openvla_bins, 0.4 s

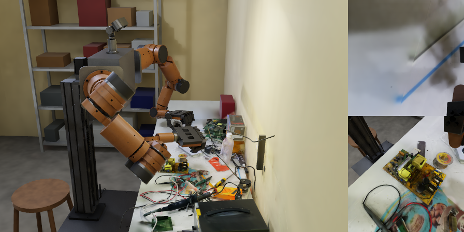R 69 164 1932, -26 62 74, -94 -35 -3, 54, tips -95 -73 150, -106 -128 154, -82 -147 151, -37 -90 43, -19 -109 35. L 60 115 2360, 5 100 -4, 100 -5 -4, 19, tips -96 80 143, -92 109 145, -57 110 139, -37 90 42, -18 109 35. Camera 951, 0 -94 -34

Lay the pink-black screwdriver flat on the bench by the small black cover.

128 128 128 128 128 128 91 128 128 128 128 128 128 128 128 128 128 128 128 128 128 128 128 128 128 127 127 128 29 128 128 128 128 128 128 128 128 128 128 128 128 128 128 128
